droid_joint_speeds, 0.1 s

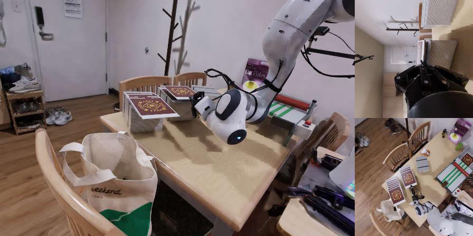R joints 27 37 3 -124 -125 100 75, 651 140 155, 91 -41 0, -1 -1 -100, 4. Camera 152 821 439, 58 -70 -42, -71 -68 15

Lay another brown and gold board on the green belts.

[0.04, -0.18, 0.02, -0.22, 0.44, -0.13, -0.02, 1.00]
